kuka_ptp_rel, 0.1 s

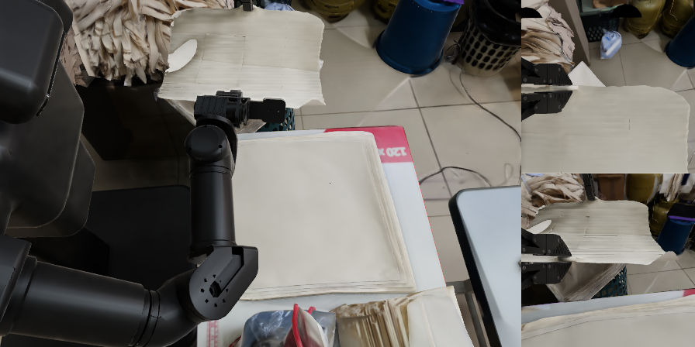R joints -57 -11 86 -102 -142 -11 -49, 326 261 82, 10 68 -73, -10 -72 -68, 9. L joints -107 83 -113 -86 74 76 1, 377 635 63, 6 32 -94, -13 -94 -33, 9. Camera 348 -342 886, 3 44 -90, 100 -7 0

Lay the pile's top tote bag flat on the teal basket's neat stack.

R: PTP_REL {A1 0.47, A2 1.02, A3 0.63, A4 1.38, A5 0.35, A6 -0.08, A7 0.68}
R: GRIP(0.0)
L: PTP_REL {A1 0.86, A2 -0.33, A3 -0.87, A4 1.17, A5 -1.06, A6 -1.48, A7 -1.07}
L: GRIP(0.0)
